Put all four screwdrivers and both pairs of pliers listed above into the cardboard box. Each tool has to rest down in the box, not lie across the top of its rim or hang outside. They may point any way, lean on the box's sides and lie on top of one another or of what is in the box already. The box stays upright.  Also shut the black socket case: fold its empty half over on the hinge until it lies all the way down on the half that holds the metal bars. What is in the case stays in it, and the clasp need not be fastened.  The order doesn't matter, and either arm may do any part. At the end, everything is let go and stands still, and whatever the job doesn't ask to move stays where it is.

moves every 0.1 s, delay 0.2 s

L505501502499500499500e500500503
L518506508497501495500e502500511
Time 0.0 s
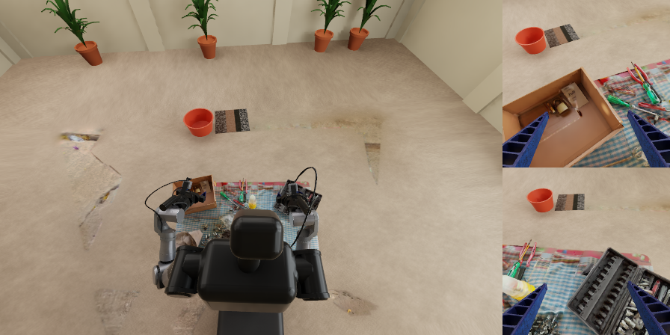C557 R552769385489556582599500513104e560767280 L419770390524556579596501471103e404759279

L537512516494503491500e503500522
L554516521491505488500e506499533
L567519522488506487500e508497541
L576521520485506488500e510493547
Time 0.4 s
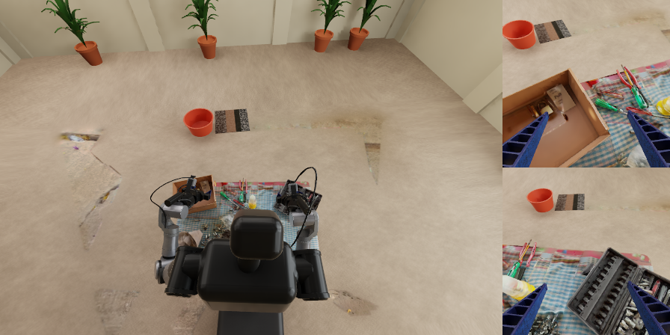C557 R552769385489556582599500513104e560767280 L432774395533559574594487469103e406759287

L579522516483505492500e512489550
L575523511483504496500e514484551
L567524507483503501500e516480550
L553525505483500506500e517476548
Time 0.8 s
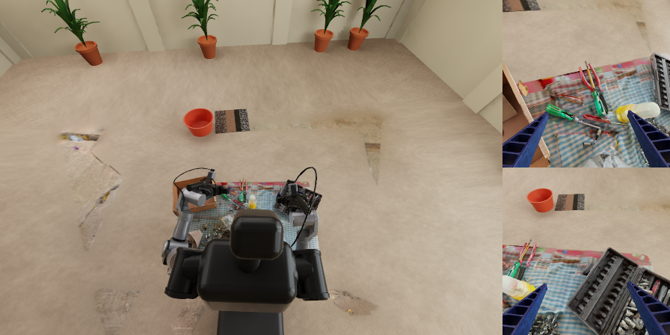C557 R552769385489556582599500513104e560767280 L464783400545569556589467469103e411755306

L537522504486498509500e517473544
L521519505489496511500e516473536
L508516507492494512500e515475530
L500511509495494512500e512477524
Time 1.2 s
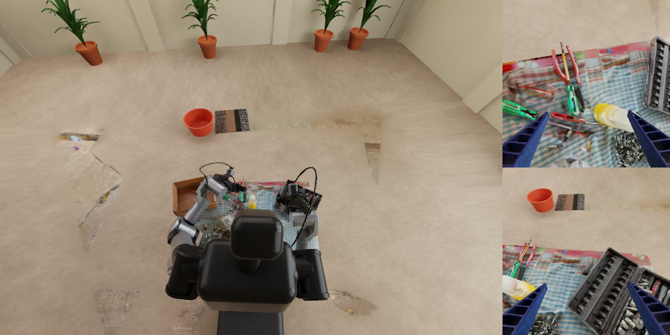C557 R552769385489556582599500513104e560767280 L482793402534585541594472481103e419744324

L496507508498495510500e509482517
L495503506499497506500e505489509
L497502502499499503500e502496503
hold
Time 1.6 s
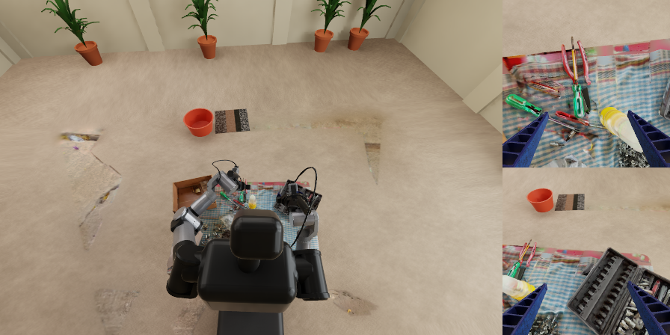C557 R552769385489556582599500513104e560767280 L481795405522589540597482487103e423738331

hold
hold
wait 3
L500507500500500500481
L500514500501500500481
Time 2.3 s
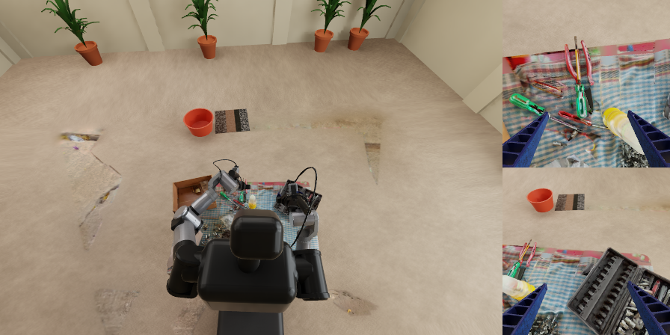C557 R552769385489556582599500513104e560767280 L481795405521589540598483487103e423738331

L500517499500500500467
L500517499500500500477
L500517500500500500466
L499518499500500500477
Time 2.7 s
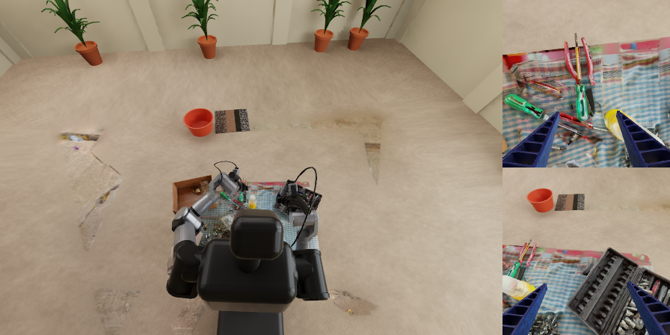C557 R552769385489556582599500513104e560767280 L481800405521589540598483487064e424740330

L500523500500500500481
L500529500500500500492
L499519498
L498507499
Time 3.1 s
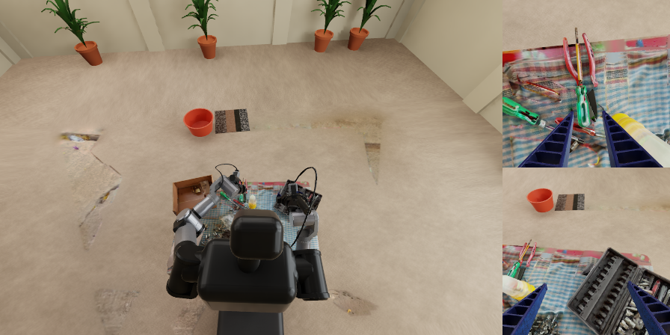C557 R552769385489556582599500513104e560767280 L482809405521589540598482487035e425742329

hold
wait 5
L501513506500496500500
L502527511500493500500
L501523506499495500500
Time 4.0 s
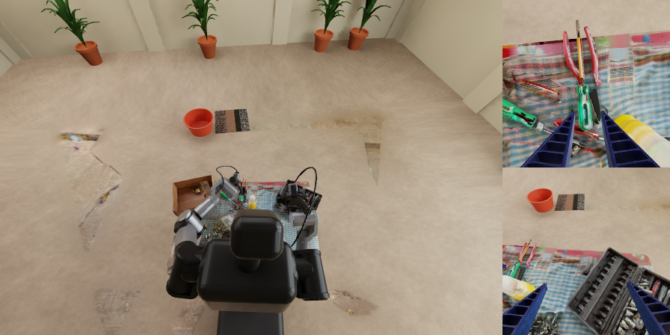C557 R552769385489556582599500513104e560767280 L481813406520589541598482489035e427743328

L499520504
L500522506
L501518502
L499510500
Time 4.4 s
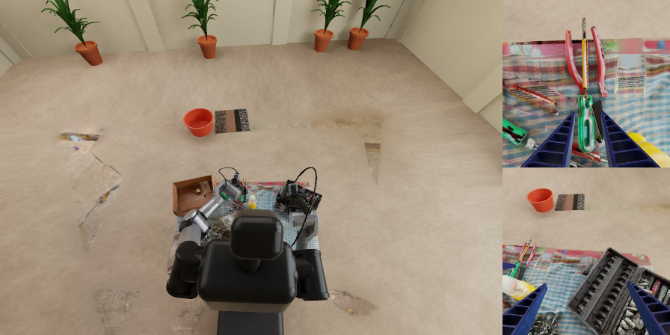C557 R552769385489556582599500513104e560767280 L482823409519589542598482494035e433744329

L500504501500500500486
L500503500500500500486
L500501499500500500471
L501501499500500500478
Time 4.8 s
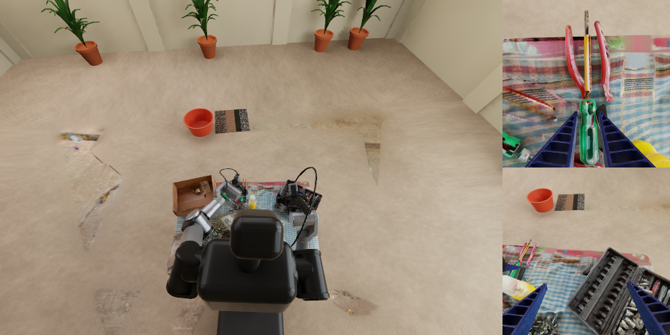C557 R552769385489556582599500513104e560767280 L482825409518589542598482494022e435744329

L501500499500500500481
L500501499500500500481
L500501499500500500481
L500496499
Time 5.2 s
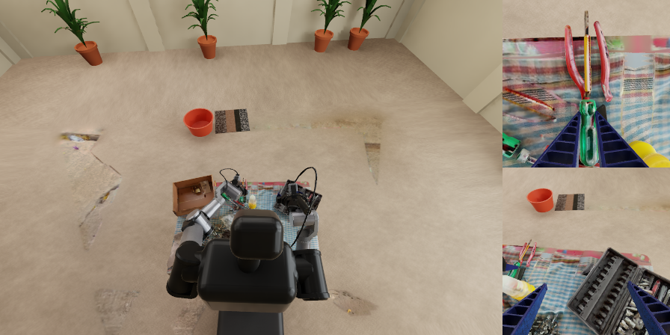C557 R552769385489556582599500513104e560767280 L482825409519589542598482494020e435744329

L500491499
L499483501
L499478501e489491505
L500471502e488489506
L501467502
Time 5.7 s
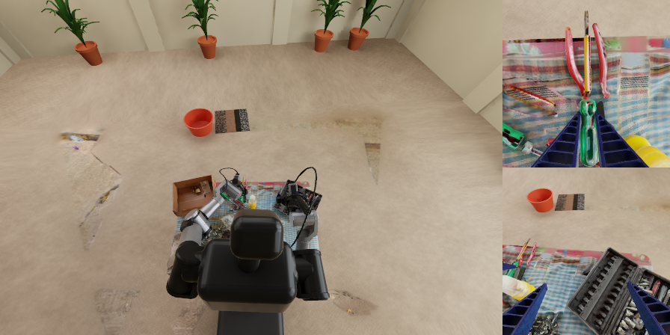C557 R552769385489556582599500513104e560767280 L482820409518589541598482495020e433743329

L503479501
L502491502
hold
hold
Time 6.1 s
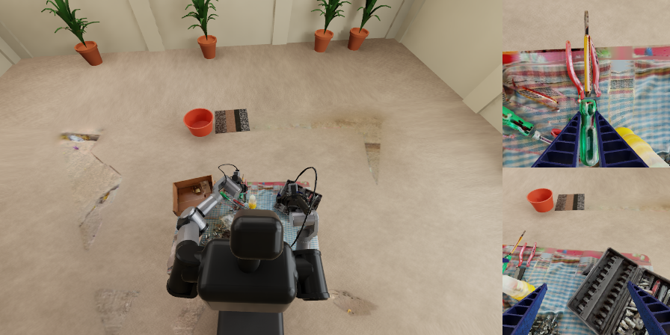C557 R552769385489556582599500513104e560767280 L482812409518589542598483494020e428740331

L484485497
L468470494
L456469495500495501490
L458476493499492502490
L455485491498486504490
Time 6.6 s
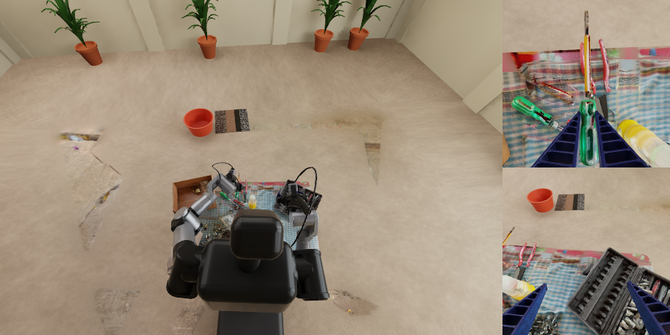C557 R552769385489556582599500513104e560767280 L471803408516589542599483497020e420739329

L451490491498481506490
L450495490498480506490
L448497491498480506490
L447499491498481506490
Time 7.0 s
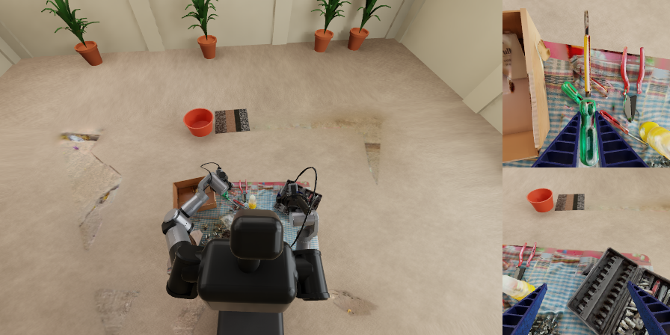C557 R552769385489556582599500513104e560767280 L451799404499591541597491522020e411737327

L447499491498481506490
L447500491498480506490
L448501491498479506490
L453505491497479507490
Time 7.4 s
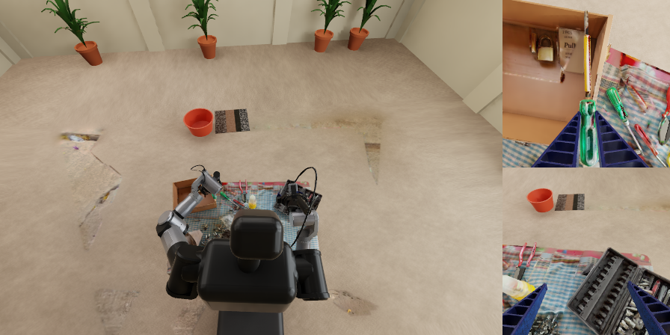C557 R552769385489556582599500513104e560767280 L429799401480592535587500549020e407735325

L458508492497479507490
L470524495499488504490
L477538496499497501490
L487546494e503510494
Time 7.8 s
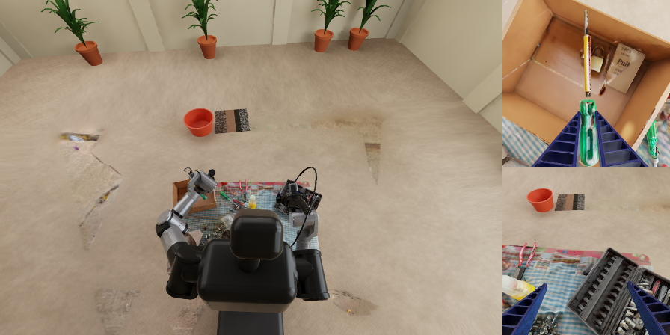C557 R552769385489556582599500513104e560767280 L412803399465590526572508569020e407736325

L494543497
L500534498
L499525498
L498512500500499500514
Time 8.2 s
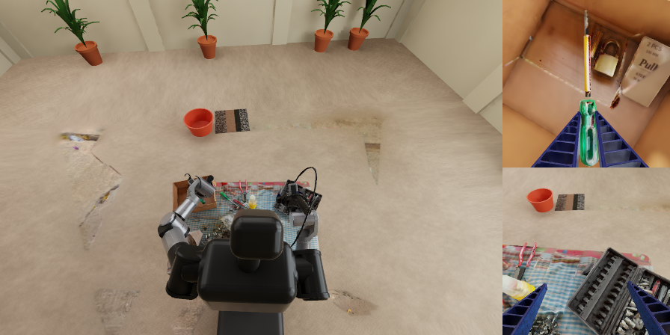C557 R552769385489556582599500513104e560767280 L409820398465590525572509569020e409739324

L499503499500499500514
L499500500500500500512
hold
hold
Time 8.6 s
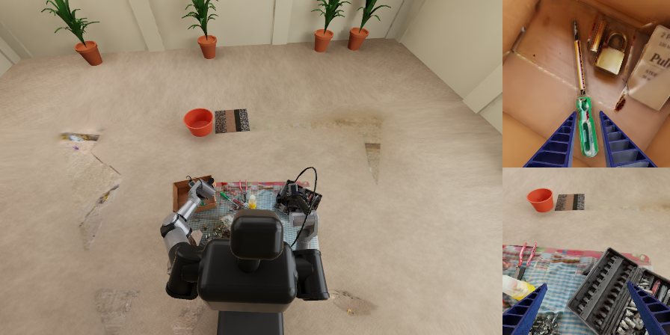C557 R552769385489556582599500513104e560767280 L409823398465590525571509570033e410740323

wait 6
L504484500501501500500
L508469500
L523462506503509499500
L536462510504517498500
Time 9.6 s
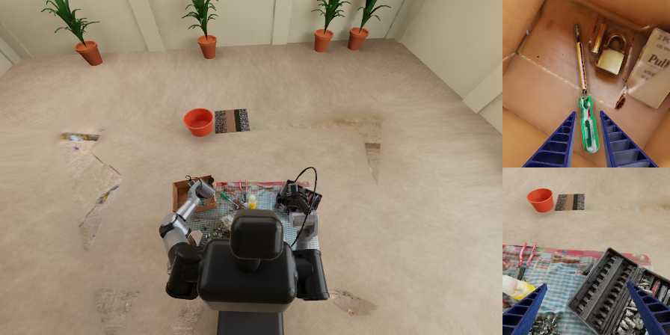C557 R552769385489556582599500513104e560767280 L409817397465590525571509569033e408739323

L541463511504520497500
L540465511505520497500
L543469513505519497509
L547474513505519498509
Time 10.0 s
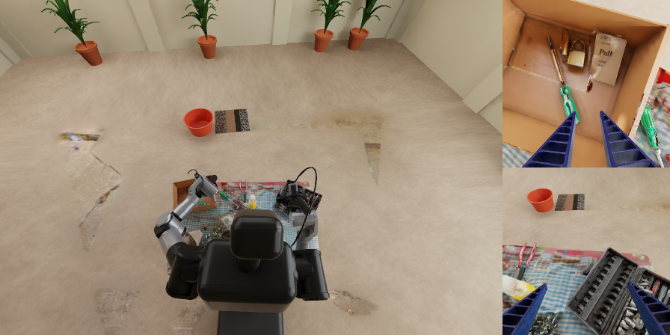C557 R552769385489556582599500513104e560767280 L424802401476589538587502549033e405736324

L551485514504518498526
L554496513503516498521
L552507512503515498519
L550514513504516498509
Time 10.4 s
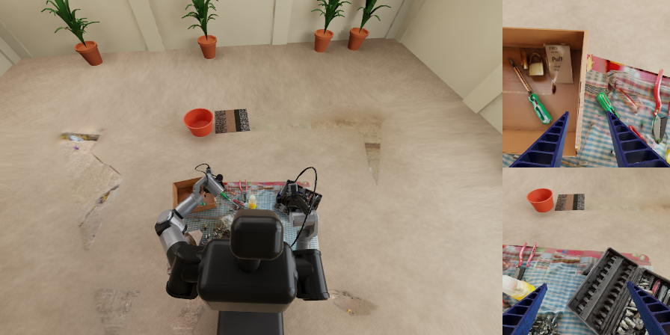C557 R552769385489556582599500513104e560767280 L444795406490587548597497526061e408735326

L547521511503516498505
L546523511503516498500
L545525511504516499500
L545526511504516499500
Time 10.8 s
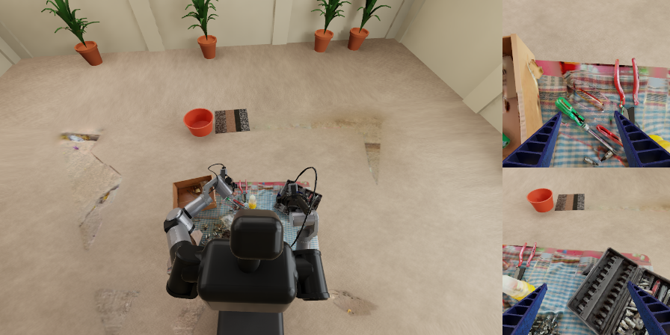C557 R552769385489556582599500513104e560767280 L465802411505585553600493502069e417738328

L541525510503514499500
L536522509502512499500
L520513504501507499500
L505505500
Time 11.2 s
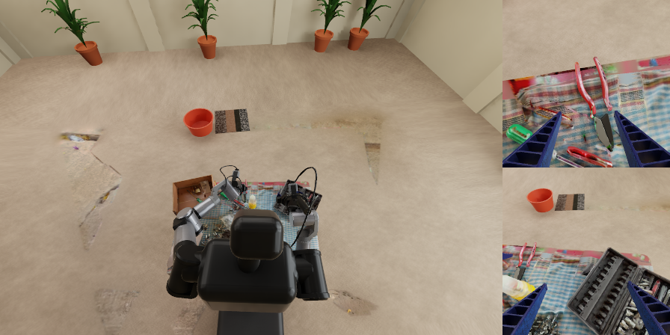C557 R552769385489556582599500513104e560767280 L482812415519581555598491480069e425741330

hold
hold
hold
hold
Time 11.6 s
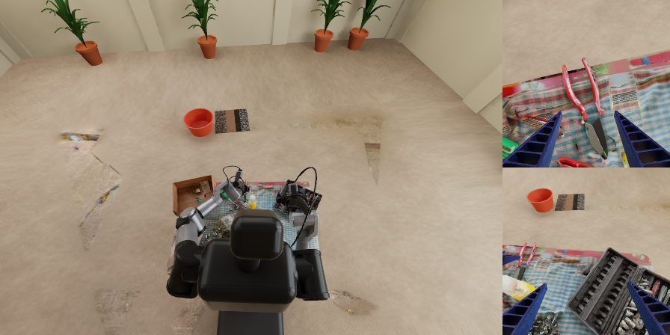C557 R552769385489556582599500513104e560767280 L483813416519580556597492478069e430742330

L501512506503500502500
L502522513507500503500
L503527512506499503505
L500526510504499502505
L500522509
L500520508
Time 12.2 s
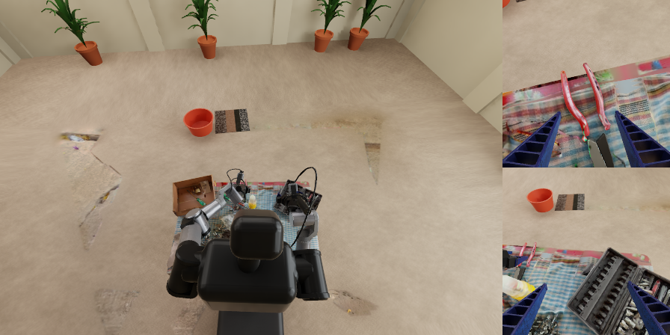C557 R552769385489556582599500513104e560767280 L485823421517576562598496478074e437743329

L501513505
L499507502
L499502501500500500460
L501501500500500500460
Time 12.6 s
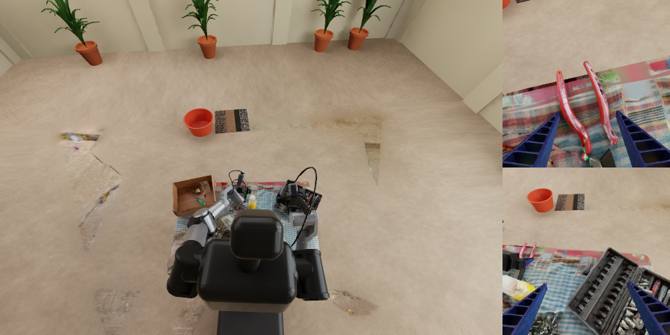C557 R552769385489556582599500513104e560767280 L484828423517576562598496479074e443743329

L502500500500500500460
L502500500500500500460
L502500499500500500460
L502495499
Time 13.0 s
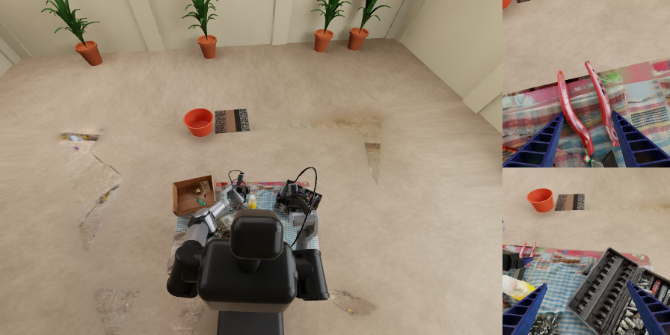C557 R552769385489556582599500513104e560767280 L484828423517576563598496479064e443743330

L501490500
L500482502
L501478502
L502471502e481490506
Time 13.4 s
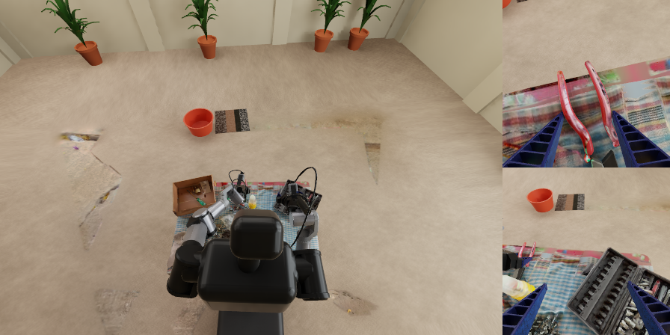C557 R552769385489556582599500513104e560767280 L484824422516577562598497479064e439742330

L502466502e480488507
L502477502
L505490501
L501498501
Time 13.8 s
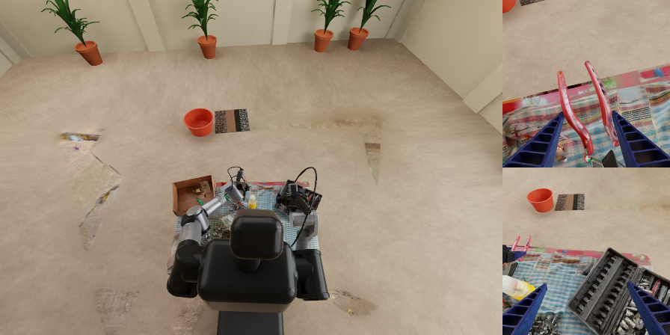C557 R552769385489556582599500513104e560767280 L484815423516576562598497478064e434740332

L500498501
L500498501
L500498502
L499498501
L500499501
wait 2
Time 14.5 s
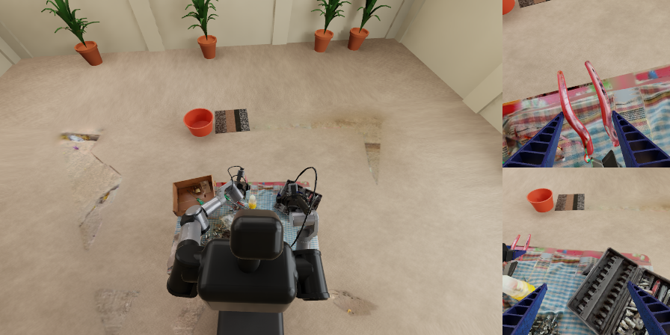C557 R552769385489556582599500513104e560767280 L485814423517576562598496479064e432740332

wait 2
L482487496500494501490
L463475492499488501490
L453471491499486501490
L457473489500486501490
L455478489500486501490
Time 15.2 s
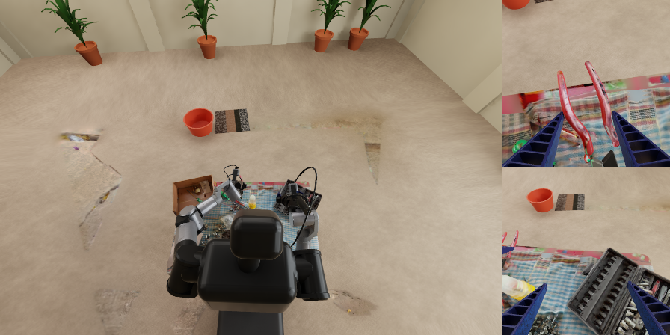C557 R552769385489556582599500513104e560767280 L472807421506577563600497493064e424739331

L452482489499486501490
L448488488499485502490
L449492487499485501490
L448497486499485501490
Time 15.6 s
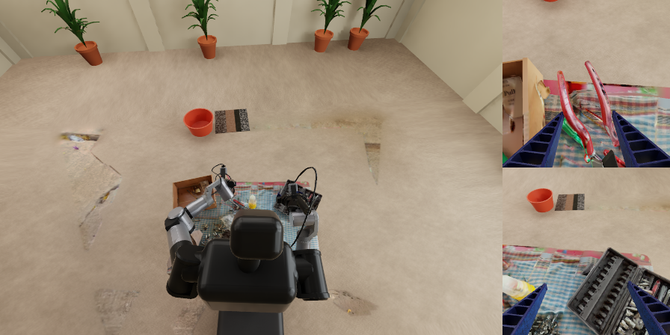C557 R552769385489556582599500513104e560767280 L452799417491578562599499515064e413737328

L446499487499485501490
L446501487499486502490
L446501487499485502490
L447503487499484502490
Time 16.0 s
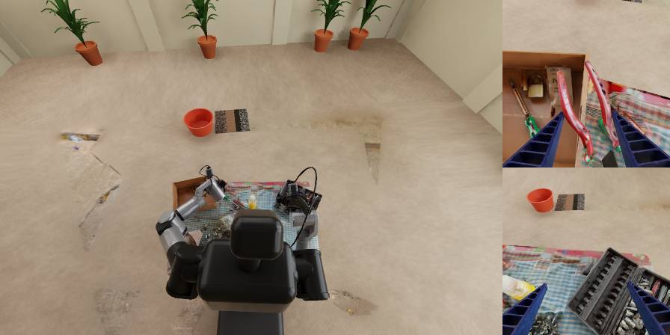C557 R552769385489556582599500513104e560767280 L430798412477578558593500536064e405736324

L446504487499483502490
L453518488499482502490
L461531490499482502490
L481542493498485501490
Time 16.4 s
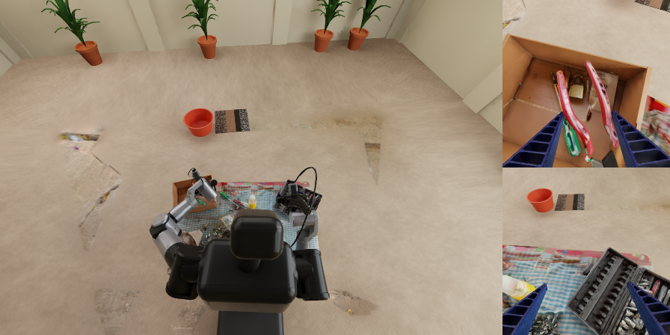C557 R552769385489556582599500513104e560767280 L409801409462578550582502558064e403736321

L492544495498487502490
L500535498499491501490
L497524498499494501490
L495511499499497501514
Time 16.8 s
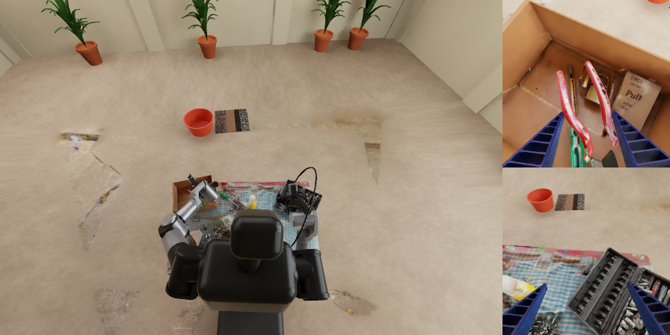C557 R552769385489556582599500513104e560767280 L406817407454578541570503572064e410741323

L498504499499499501514
L498500500500500501512
L499501498
L499501498
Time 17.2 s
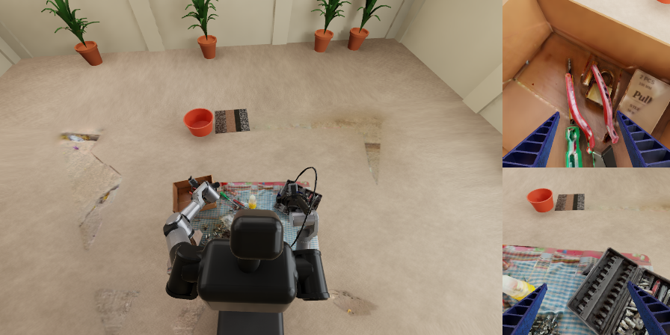C557 R552769385489556582599500513104e560767280 L404820408452578540567504574076e413742324

L499502498
L499501498
hold
hold
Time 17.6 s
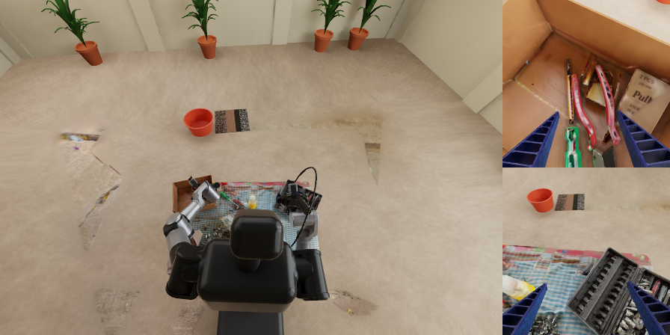C557 R552769385489556582599500513104e560767280 L404820407452578540568504574076e413742324

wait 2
L506484498
L512469496500500499500
L530463499500500495500
L542465499499500493500
L550466501500501492500
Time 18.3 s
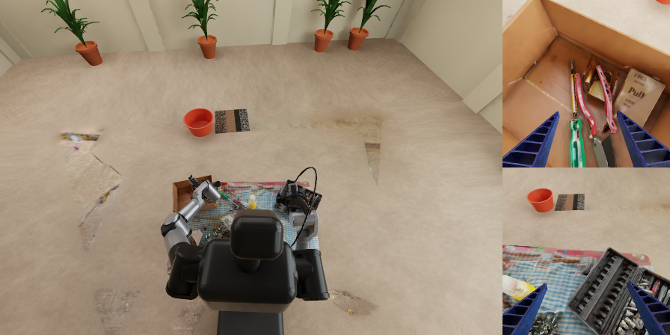C557 R552769385489556582599500513104e560767280 L409811405452579538567505574076e411740324

L550468500500501492500
L552473499499501493489
L554477499499501493489
L555489499500501493469
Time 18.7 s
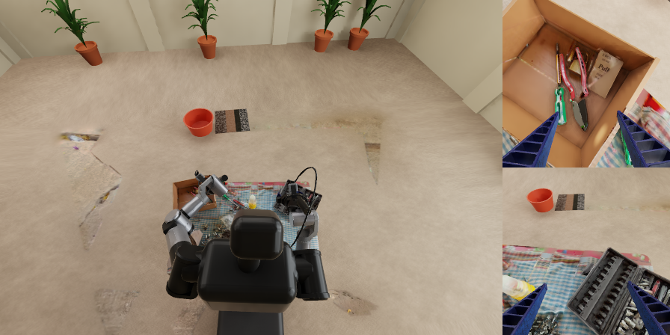C557 R552769385489556582599500513104e560767280 L428798403460584537567500574072e416738328

L553498499500501494475
L544519497499501494484e521501507
L536535498499500494495e518504502
L524542497498500496500
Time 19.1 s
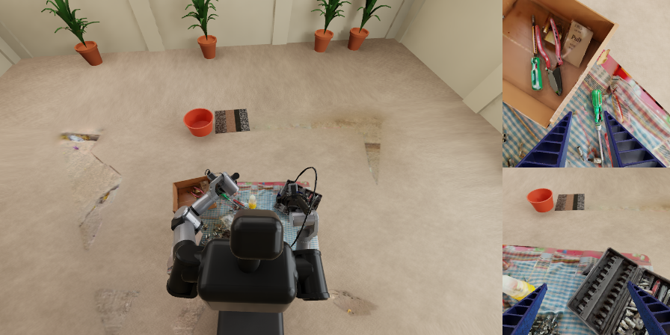C557 R552769385489556582599500513104e560767280 L450798402469588537568493573041e425739331

L521542498498501496500
L508525499
L502508498
hold
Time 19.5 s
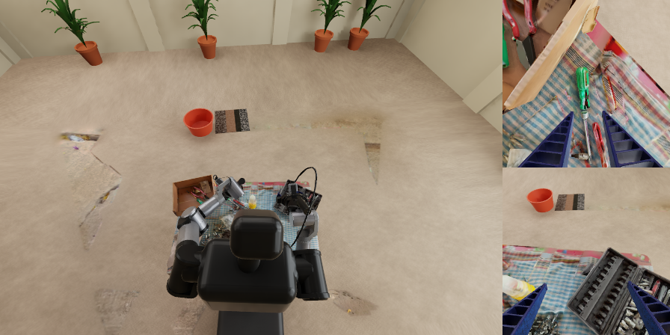C557 R552769385489556582599500513104e560767280 L458813401474590534568492573039e430741331

hold
L498511502
L495523503
L495527501
L496524501
